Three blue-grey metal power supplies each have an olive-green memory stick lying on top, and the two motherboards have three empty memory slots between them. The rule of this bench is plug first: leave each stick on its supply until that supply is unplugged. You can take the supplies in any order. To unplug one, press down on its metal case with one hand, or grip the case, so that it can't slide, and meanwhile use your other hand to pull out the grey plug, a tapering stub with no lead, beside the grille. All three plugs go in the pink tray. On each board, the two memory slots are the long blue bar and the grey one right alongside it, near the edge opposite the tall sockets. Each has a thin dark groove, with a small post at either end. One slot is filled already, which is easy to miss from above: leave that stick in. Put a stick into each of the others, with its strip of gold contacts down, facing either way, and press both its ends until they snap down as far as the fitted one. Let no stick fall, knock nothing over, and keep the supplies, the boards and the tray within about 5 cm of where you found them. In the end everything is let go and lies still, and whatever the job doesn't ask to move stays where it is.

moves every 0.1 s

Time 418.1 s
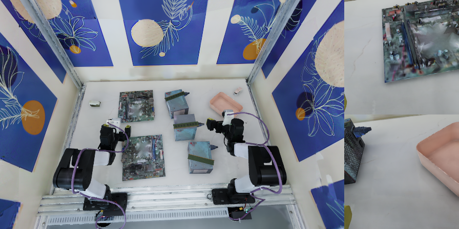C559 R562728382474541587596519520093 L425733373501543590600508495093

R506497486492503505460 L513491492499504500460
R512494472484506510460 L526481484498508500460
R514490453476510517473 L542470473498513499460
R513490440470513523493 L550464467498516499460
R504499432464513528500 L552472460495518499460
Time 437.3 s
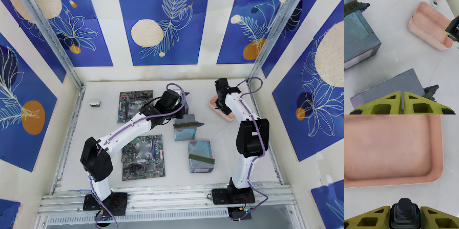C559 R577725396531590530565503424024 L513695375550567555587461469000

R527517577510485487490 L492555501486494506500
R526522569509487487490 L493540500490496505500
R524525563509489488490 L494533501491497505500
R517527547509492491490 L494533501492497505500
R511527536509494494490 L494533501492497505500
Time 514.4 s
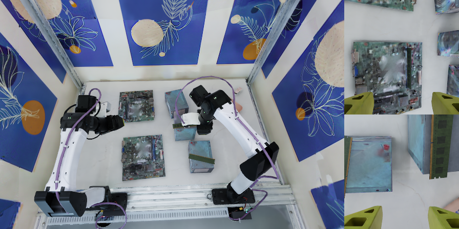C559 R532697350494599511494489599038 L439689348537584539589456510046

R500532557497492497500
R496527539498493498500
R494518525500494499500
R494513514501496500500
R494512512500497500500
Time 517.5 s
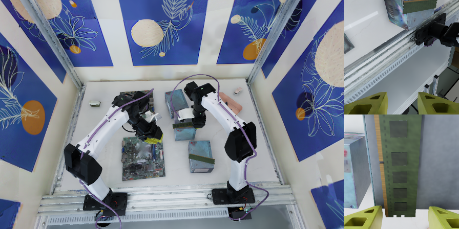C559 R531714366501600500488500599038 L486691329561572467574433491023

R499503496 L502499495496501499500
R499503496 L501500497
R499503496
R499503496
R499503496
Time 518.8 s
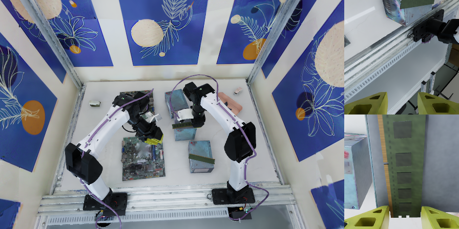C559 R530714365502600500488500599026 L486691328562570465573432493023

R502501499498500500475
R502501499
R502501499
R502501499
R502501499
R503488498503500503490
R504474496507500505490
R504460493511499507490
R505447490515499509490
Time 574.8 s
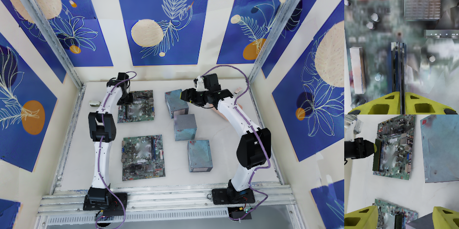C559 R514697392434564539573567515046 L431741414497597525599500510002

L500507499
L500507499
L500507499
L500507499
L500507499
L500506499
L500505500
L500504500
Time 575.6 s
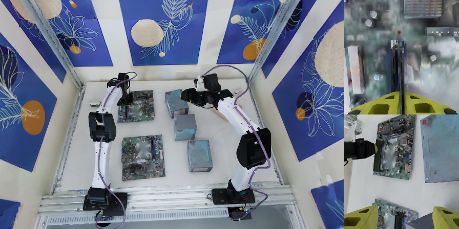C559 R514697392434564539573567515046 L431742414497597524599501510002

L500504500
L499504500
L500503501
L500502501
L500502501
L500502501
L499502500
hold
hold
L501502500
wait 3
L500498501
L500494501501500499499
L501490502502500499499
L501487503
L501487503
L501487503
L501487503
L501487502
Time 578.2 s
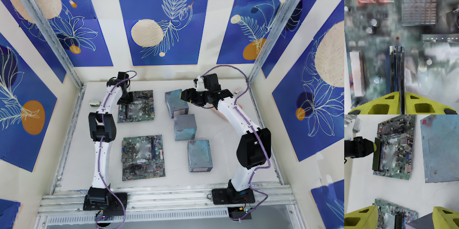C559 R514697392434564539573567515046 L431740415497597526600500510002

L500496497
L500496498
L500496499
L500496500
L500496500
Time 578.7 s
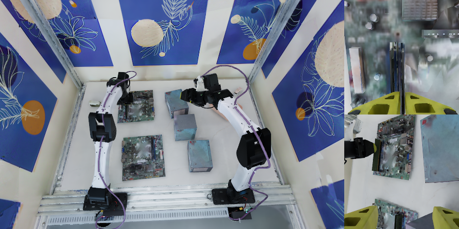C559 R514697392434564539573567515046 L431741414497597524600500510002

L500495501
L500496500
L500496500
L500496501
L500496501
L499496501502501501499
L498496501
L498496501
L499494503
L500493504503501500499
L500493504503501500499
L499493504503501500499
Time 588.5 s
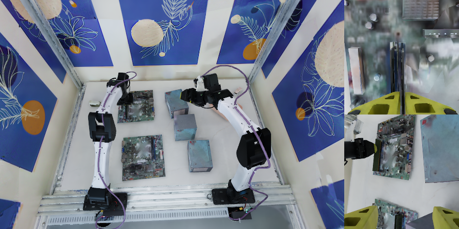C559 R514697392434564539573567515046 L431742414497597524600500510002

L500507499
hold
hold
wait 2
L500499500500500500514
L500497500500500500508
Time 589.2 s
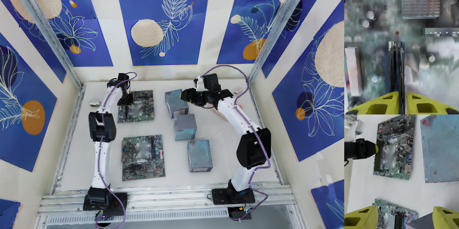C559 R514697392434564539573567515046 L432743414498597524600500509008

L500494500501500500505
L497491501
L498485502503500501500
L499480502504500500500
L499477503504500500500
L499473503505500500500
L499474503505500500500
L499474503505500500500
L499474503505500500500
L499474503505500500500
L499474503505500500500
L499474503505500500500
L499475503505500500500
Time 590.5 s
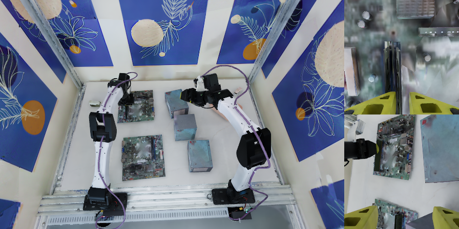C559 R514697392434564539573567515046 L432742414498597525600500509009

L499476503505500500500
L499482502503500500500
L499493500
L499504498
L499510495497499500500
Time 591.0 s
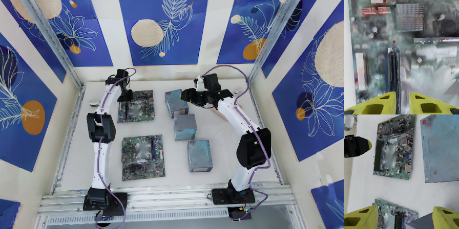C559 R514697392434564539573567515046 L432734416498595530600499508009

L499510496
L499509497
L499509497
L499509497
L499509497
L499507498
L499504500
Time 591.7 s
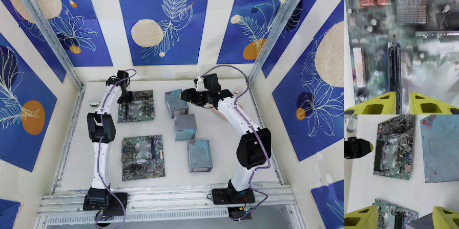C559 R514697392434564539573567515046 L432736414498596528600499508009

L499501502
L500500503
L500500503
L500500503
L500500503
L500500502
L500500502
L500500502
L499500502
L500500502
L500500504501515505492
L499500505501529510492
L499500508502549517500
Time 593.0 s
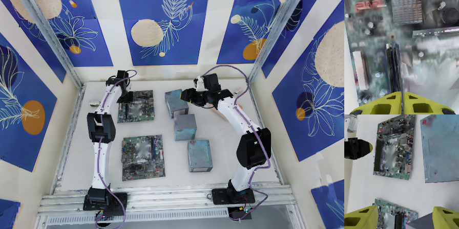C559 R514697392434564539573567515046 L432736415498596528600503495000

L499501509502562522500
L500502510502571526500
L500503511502576528500
L501503511502575527500
L502504510502572526500
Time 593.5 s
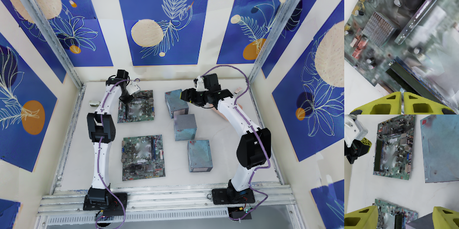C559 R514697392434564539573567515046 L431735417497595533562527426000

L502505509501562523500
L502506507501553520500
L501507504500537514500
L501508502499523508500
L501509500498513505500
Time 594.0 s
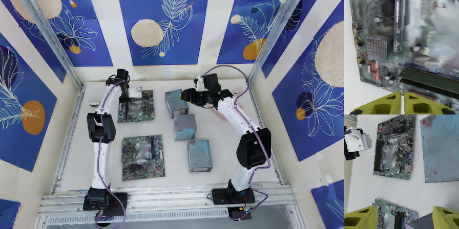C559 R514697392434564539573567515046 L431734420497593536516536408000

L501509499498508503500
L501509499498506502500
L501509499498504501500
L501509499498503501500
L500509499
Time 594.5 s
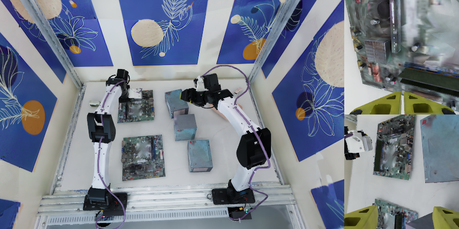C559 R514697392434564539573567515046 L431735420497594535509535407000

L500507499
L500504500
hold
L500498500
L500498500
L501498500
L500498500
L501498500
L500498500
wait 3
L499502499
L496506498498500500500
L496509498
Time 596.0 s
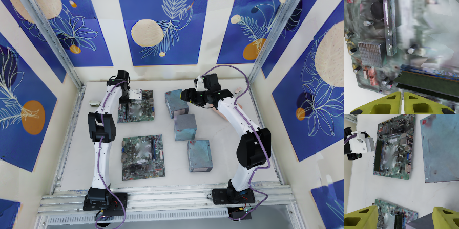C559 R514697392434564539573567515046 L431736419497594534508534406000

L497511498
L498514497497500500500
L498516497496500500500
L498520496496500500500
L498522496495500500500
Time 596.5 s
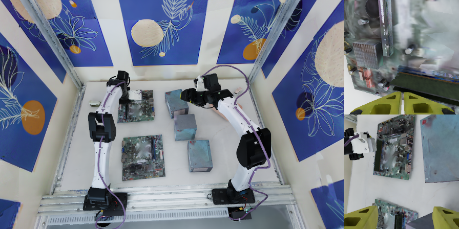C559 R514697392434564539573567515046 L431739419497594533508533406000

L498533487491500501500
L498546478486500501500
L497572458475500501500
L496602437465500501500
L495624418456500501500
L494646397446500502500
L495644397447500502500
L495637396448500502500
L496599429463500501500
L498561462479501501500
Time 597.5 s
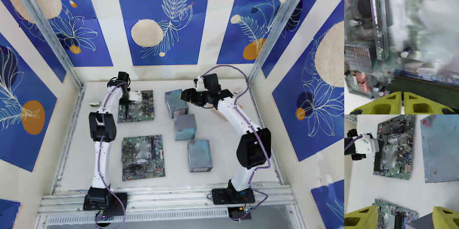C559 R514697392434564539573567515046 L431741419497595532508532406000

L499526482490500500500
L499499501500500500500
L500490500502500500500
L500481501504501500500
L501483498
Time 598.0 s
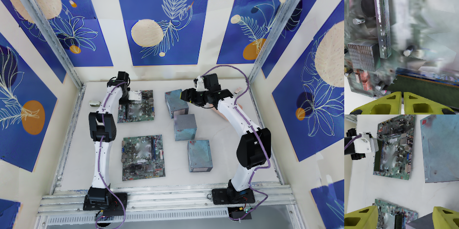C559 R514697392434564539573567515046 L430740420497595532508532406000

L501484498
L501484498
L501484498
L500484498
L501484498
L501484498
L501485500
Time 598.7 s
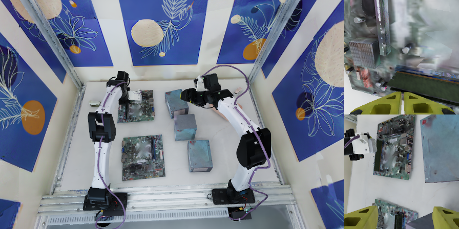C559 R514697392434564539573567515046 L430738419497594533508533406000

L501490501
L501497501
L500503500
L500505499
L500504499
L501504499
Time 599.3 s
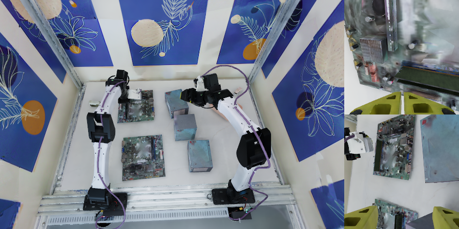C559 R514697392434564539573567515046 L430736419497594535508535407000

L500503500
L500502501
L501502501
L501502501
L500502501
L501502501
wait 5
L500506505
L500511509502500501500
L500516506500500501500
L499523501
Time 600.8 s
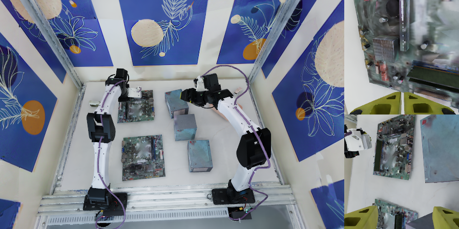C559 R514697392434564539573567515046 L430733422497592539508539408000

L498526498496499501500
L498527497495499501500
L498529496494500501500
L498531495494500501500
L498550482486500501500
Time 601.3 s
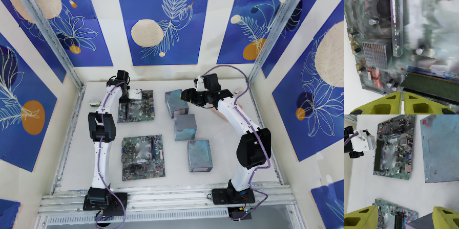C559 R514697392434564539573567515046 L430738422497593536508536407000

L498568468480500501500
L497605437465500502500
L495638404450500502500
L494662371436500502500
L491686339423499503500
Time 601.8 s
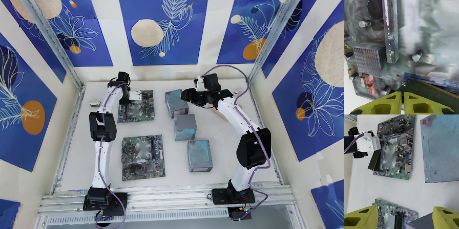C559 R514697392434564539573567515046 L430742422497593535508536407000

L491677341425499503500
L491676342426499503500
L490675342426499503500
L490675342426499503500
L489675342426499503500
L489675342426499503500
L490675342426499503500
L490675342426499503500
L490675342426499503500
L490675342426499503500
L490675342426499503500
L490675342426499503500
L489675342426499503500
L500500500500500500500
hold
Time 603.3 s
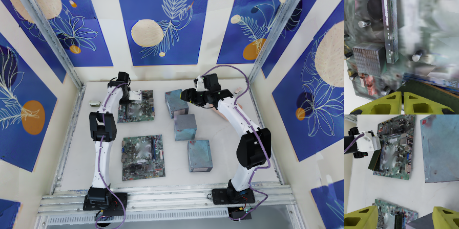C559 R514697392434564539573567515046 L430742422497593536508536407000

L500506498
L500513498495500500500
L500515496494500500500
L500515494494500500500
L500511490494500500500
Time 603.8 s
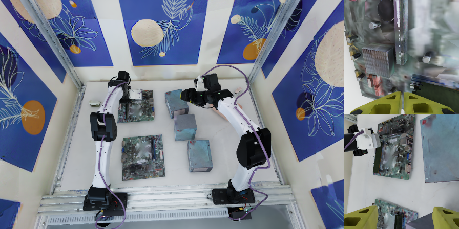C559 R514697392434564539573567515046 L431741424497593537508537407000

L500505490495500500500
L501497492497500500500
L501490494499500500500
L501490495
L500490495
L500490495
L500490495
L500490495
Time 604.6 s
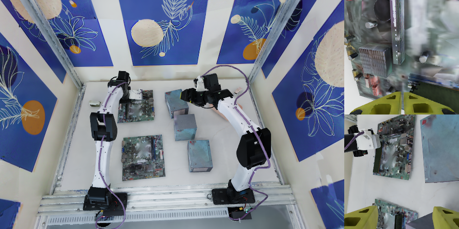C559 R514697392434564539573567515046 L430741423497593536508536407000

L500490495
L500490496
L500490498
L500490499
L500490500
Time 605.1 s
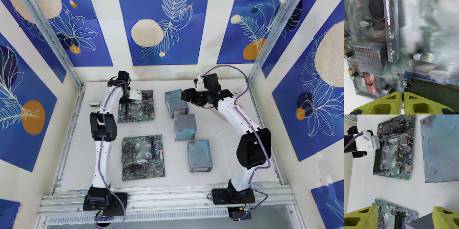C559 R514697392434564539573567515046 L430741422497594534508534406000

L500492501
L500496500
hold
L500503500
L499503499
L500503500
L500503499
L500503499
L500503500
L500503500
L500503500
L500503500
L500495500501500500500
L500486501502500500500
L500481496501500499500
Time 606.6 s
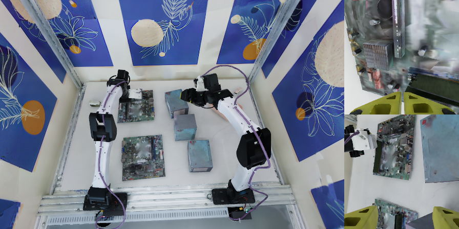C559 R514697392434564539573567515046 L430738422497593535508536407000

L501476490500500499500
L501480477493500499500
L502488464487500498500
L502498466486500498500
L503505462483500498500
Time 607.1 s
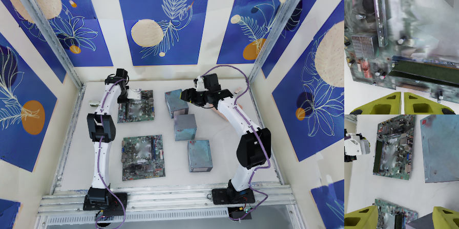C559 R514697392434564539573567515046 L430734415497596528508528404000

L503505461483500498500
L503504462483500497500
L504503467485500497500
L504501470487500497500
L504500474488499498500
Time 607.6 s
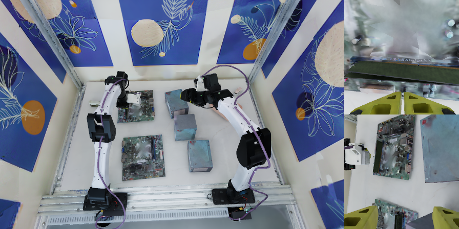C559 R514697392434564539573567515046 L430736405498599511508512401000

L503500477490499498500
L503500479491499498500
L504500481492500498500
L504501481491500498500
L504501480491500498500
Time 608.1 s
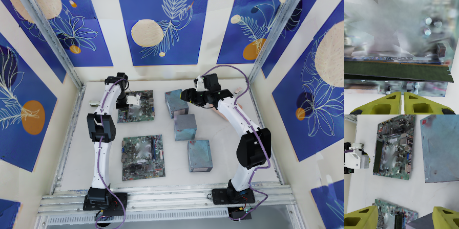C559 R514697392434564539573567515046 L430736400498600504508505400000

L504501481491500498500
L504501485493500498500
L504501488494500498500
L504500490496500498500
L504500491496500498500
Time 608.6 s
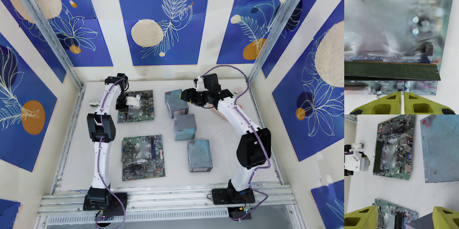C559 R514697392434564539573567515046 L430736398498600501508501400000

L504500492496500498500
L504500492496500498500
L504500493497500498500
L503500496
L502500498
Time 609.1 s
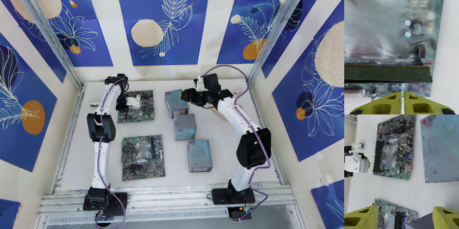C559 R514697392434564539573567515046 L431736396500600498509498400000

L501500498
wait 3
L502502498499499500500
L504504497
L504507497498499500500
L503509497497499500500
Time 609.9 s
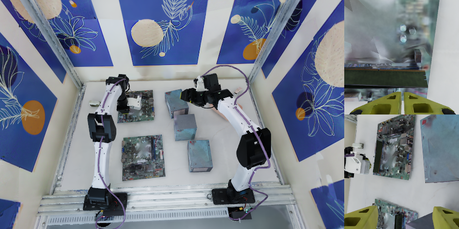C559 R514697392434564539573567515046 L432737396500600497509497400000

L501510499
L499512500497500501500
L499514500497500501500
L499517500497500501500
L499523498495500501500
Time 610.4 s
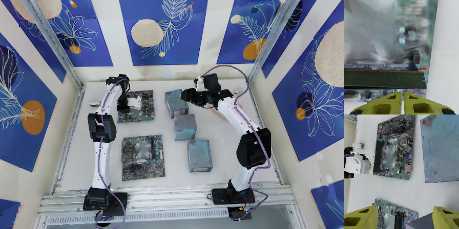C559 R514697392434564539573567515046 L433736395500600497510497401000

L498529496493500501500
L498528499495500501500
L497527503497500501500
L497527506498500501500
L497526509499500501500
L496526512501500501500
L496525515502499502500
L496525515
L495525512
L495525511
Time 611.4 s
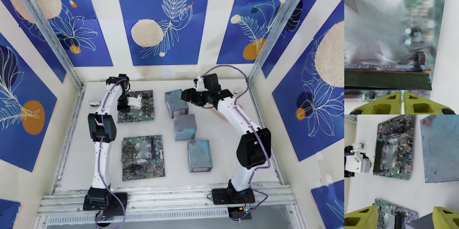C559 R514697392434564539573567515046 L433736397500600499510499401000

L495525511
L497521506499500501500
L498518501497500501500
L498516499497500501500
L498516499
L498516499497500501500
L498516499497500501500
L498516499497500501500
L498516499497500501500
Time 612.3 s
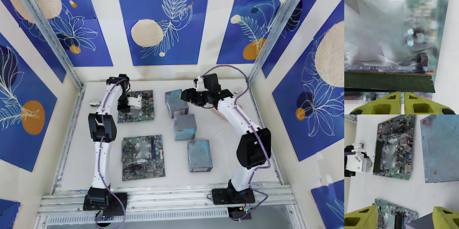C559 R514697392434564539573567515046 L433737397500600499510499401000

L498515499497500501500
L498514499
L498509500
L498505501
L498505501
L499505501
L499505501
L499505501
L499504501
L499504501
L500504501
L500504501
L500504501
L500504501
L500504501
L500500501501500500514
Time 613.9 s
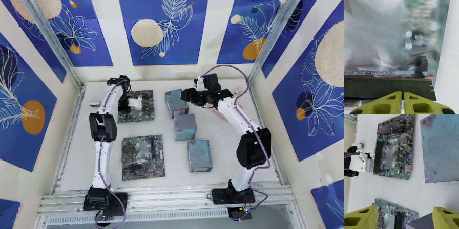C559 R514697392434564539573567515046 L433740397500600497510497401001

L500496502502500500508
L500491502503500499506
L500485499502500499500
L500479500504500499500
L501473501506501499500
L502473501506501499500
L501473501506501499500
L501473501505501499500
L501474501505500499500
L501473501505500499500
L501473501506500499500
L501474501505501499500
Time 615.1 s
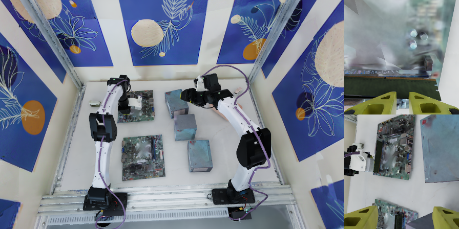C559 R514697392434564539573567515046 L433739398500600498510498401008

L501474501505501499500
L501477502505500499500
L501482501503500499500
L501490500
L501497499
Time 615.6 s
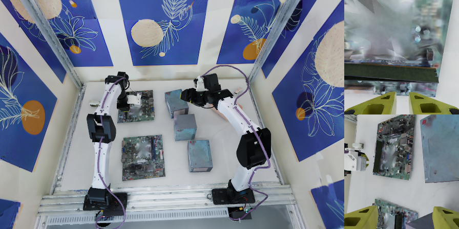C559 R514697392434564539573567515046 L433733399500600504510504401008

L500501497
L500502497
L501502498
L501502499
L501502500
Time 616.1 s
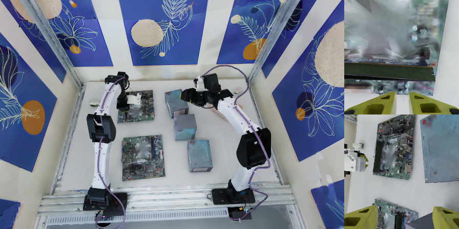C559 R514697392434564539573567515046 L433732398500600503510503401008

L501503500
L501504500
L501505499
L500504499
L500508506502485499500
L499512512504470499500
L499515519507450497500
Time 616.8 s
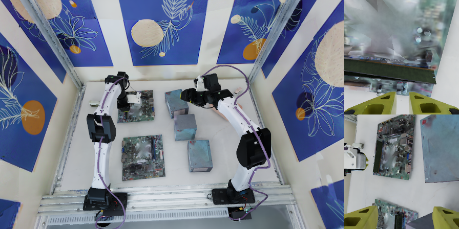C559 R514697392434564539573567515046 L433733399500600504518504402008

L498517525510435495500
L497517530512426493500
L496514534514421492500
L495508535516422491500
L494506534516425490500
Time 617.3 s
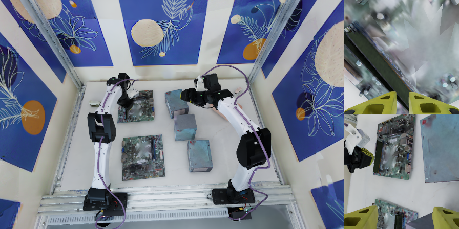C559 R514697392434564539573567515046 L433739405501599513588505453008

L494504528513435490500
L494497526513444491500
L494493522512462495500
L493494517509476498500
L493493514508486500500
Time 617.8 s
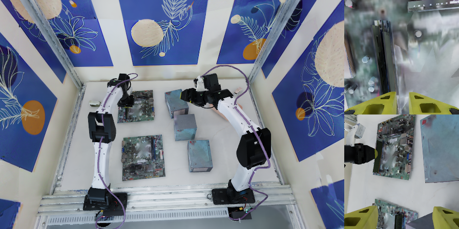C559 R514697392434564539573567515046 L434741409501598519600499503008

L493492513508491501500
L493492513507494502500
L493492512507495502500
L493491512507496503500
L494491511506497502500
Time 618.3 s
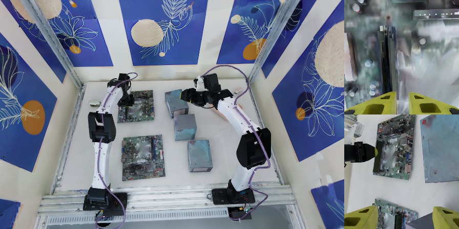C559 R514697392434564539573567515046 L433741411499598522600499508008

L495492507505498502500
L496493504503499501500
L497494502
L498497502
hold
